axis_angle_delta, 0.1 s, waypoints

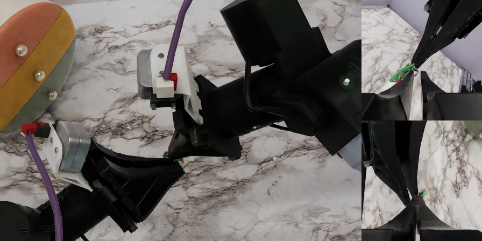R 310 0 262, -6 84 -54, 100 1 -8, 2. L 294 12 239, 52 -85 8, -76 -41 51, 12. Camera 142 0 754, 38 -2 -92, -10 -99 -2

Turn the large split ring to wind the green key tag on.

right position: -0.2 0.1 -0.2; rotation: -1.00 0.02 0.05 2.3; gripper: 0.0
left position: 0.1 0.1 0.1; rotation: -0.68 -0.55 0.48 0.6; gripper: 1.2
